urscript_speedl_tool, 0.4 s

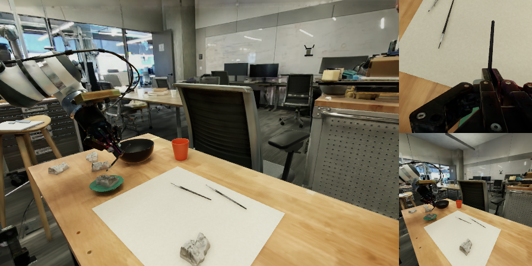R -259 245 566, 62 73 -28, -41 1 -91, 4. Camera 387, -1 31 95, 100 2 0

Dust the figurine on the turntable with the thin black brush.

speedl(in_tool([-0.037, 0.000, -0.020, 0.02, 0.00, -0.02]), a=5)
rq_move(254)
